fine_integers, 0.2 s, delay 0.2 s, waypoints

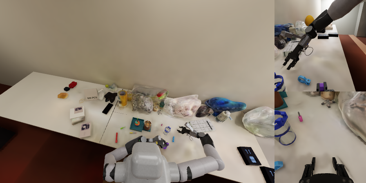R 433 -459 38, 53 55 -64, 72 -70 0, 45. L 245 -252 128, -2 -96 -26, -100 2 1, 10. Camera -42 72 1269, 65 -1 -76, 0 -100 2
43342,-45879,3758,-23780,-10021,-11058,4478,24453,-25218,12811,13936,-14049,10518,994

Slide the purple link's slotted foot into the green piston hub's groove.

43361,-45957,3806,-23789,-10020,-11063,4399,24653,-25217,16411,13821,-14031,10664,0
